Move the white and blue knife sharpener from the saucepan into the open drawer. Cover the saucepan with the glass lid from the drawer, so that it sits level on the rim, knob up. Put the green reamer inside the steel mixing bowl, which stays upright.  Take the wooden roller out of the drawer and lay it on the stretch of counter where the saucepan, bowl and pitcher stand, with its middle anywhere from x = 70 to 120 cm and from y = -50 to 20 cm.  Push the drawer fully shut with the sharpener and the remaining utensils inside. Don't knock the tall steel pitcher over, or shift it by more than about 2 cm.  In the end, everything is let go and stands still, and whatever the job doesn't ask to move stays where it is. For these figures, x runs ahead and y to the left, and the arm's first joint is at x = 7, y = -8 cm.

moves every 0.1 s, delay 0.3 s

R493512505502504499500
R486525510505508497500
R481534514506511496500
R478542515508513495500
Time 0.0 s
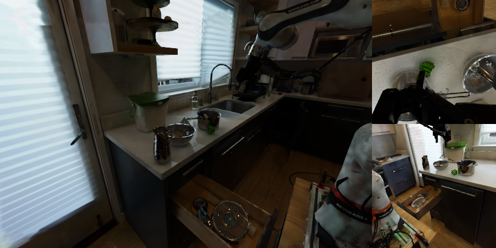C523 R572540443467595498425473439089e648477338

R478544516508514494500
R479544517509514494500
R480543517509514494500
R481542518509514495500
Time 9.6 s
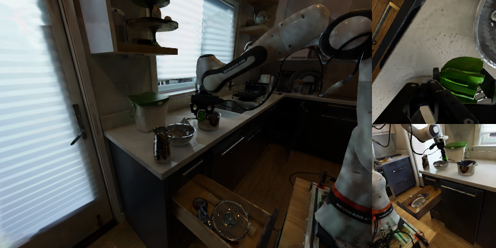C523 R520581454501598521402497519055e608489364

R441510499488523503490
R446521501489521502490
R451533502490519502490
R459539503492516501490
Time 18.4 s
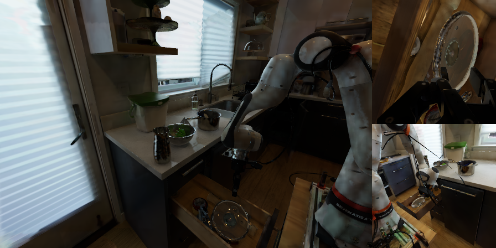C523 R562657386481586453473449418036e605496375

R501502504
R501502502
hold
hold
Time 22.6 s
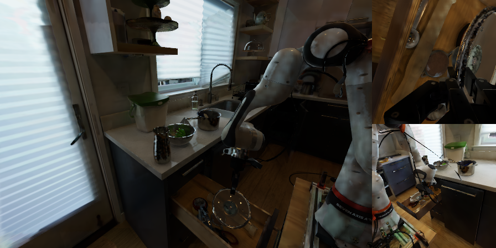C523 R560653385481590460471456415018e606492370

R501492499
R500494499
R500497499
hold
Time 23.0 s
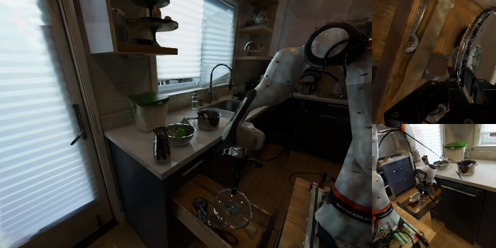C523 R561652385483589458470455416018e607491369

hold
R500502501
R500502501
R499502501
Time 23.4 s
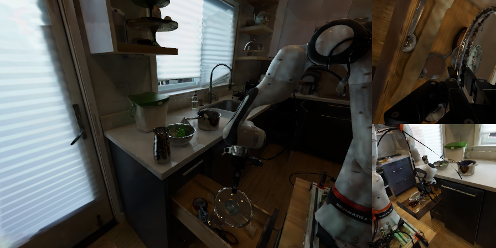C523 R561651384483589458470455416018e608490368

R499502501
R499502501
R499502501
R499502501
R499502501
R498496504504499496490
R497489507508497492490
R494480512514496488490
R490471514518495485490
R488464515520495484490
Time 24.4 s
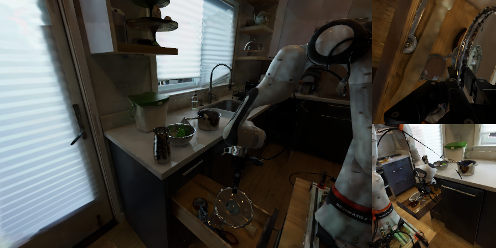C523 R562650385489591460469459414018e608489365

R489461515521495484490
R490461516521495484490
R493462515521495484490
R494463516521496484490
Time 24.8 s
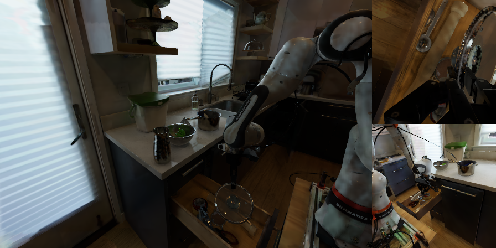C523 R560644389505597477471479407018e609486359

R494465517522496485490
R494466516522496485490
R493466516523496486490
R493467515524496487490
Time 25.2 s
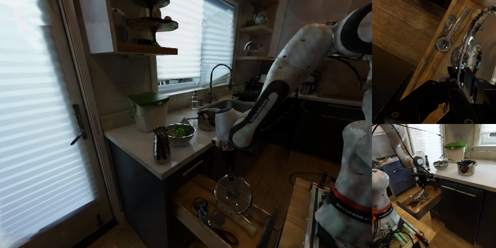C523 R558633394525597502476508403018e612483352

R493468515524495488490
R494469514525495489490
R494470513526495489490
R494471511526495491490
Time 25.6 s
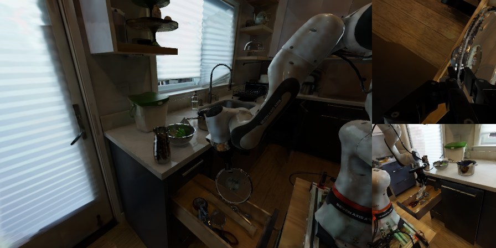C523 R558624398537589526484534407018e613482349

R494472509526495492490
R494474508527494493490
R495476508527494493490
R495479506527494494490
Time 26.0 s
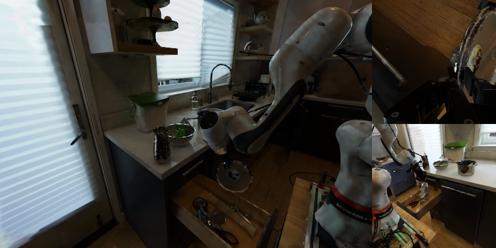C523 R558616401543575551493559419018e612482345

R495482505527494495490
R496484504528494496490
R497485504528493496490
R498486503528493497490
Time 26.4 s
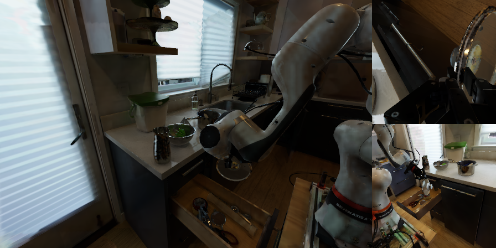C523 R558609403543558569499577436018e610483343

R499486502528493497490
R500486502528493496490
R500486502528493496490
R499487503528493496490
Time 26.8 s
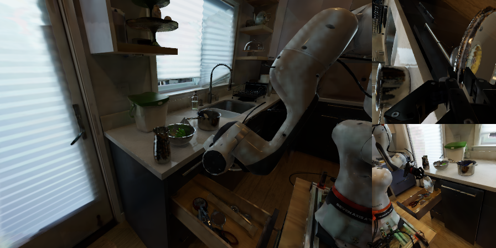C523 R557603405540535585503592461018e604485340

R499488503527492496490
R498490505527492496490
R497491506528491496490
R497493509528491496490
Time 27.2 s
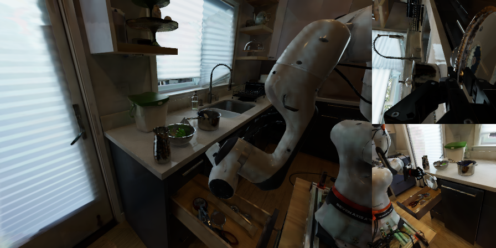C523 R558597406534509593506599488018e597490337

R496495511528490497490
R494499515527489497490
R492501518527489497490
R489507524526487497490
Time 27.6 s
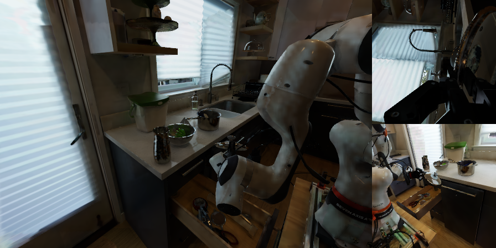C523 R558593409526483595506599516018e588497334

R488512529525485497490
R486518534524483497490
R486522537523482497490
R479526534522483497490
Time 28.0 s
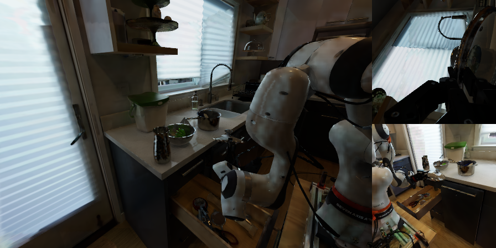C523 R556593415513460591502592540018e577508333

R473528530520484497490
R475525522516488498490
R475523514512492498490
R477519508509495499490
